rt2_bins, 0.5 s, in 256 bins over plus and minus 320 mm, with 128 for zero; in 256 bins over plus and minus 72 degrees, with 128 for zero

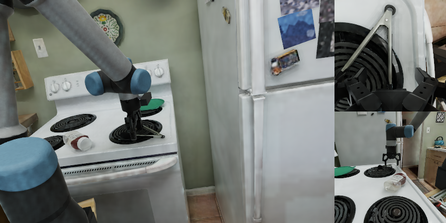R 428 -188 35, 0 0 -100, -97 23 0, 85. Camera -404 -271 420, 93 -6 -35, -12 -98 -14

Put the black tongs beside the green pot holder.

0 128 128 128 128 128 128 174
